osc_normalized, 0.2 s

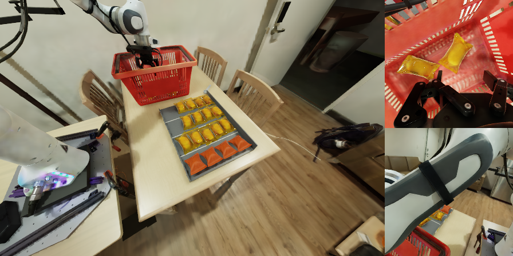R 499 400 164, -12 -11 -99, -80 59 4, 81. Camera 385 -421 575, 29 53 -80, 88 -48 -1

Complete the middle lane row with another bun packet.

[0.040, -0.005, -0.139, -0.053, 0.072, -0.202, -0.72]
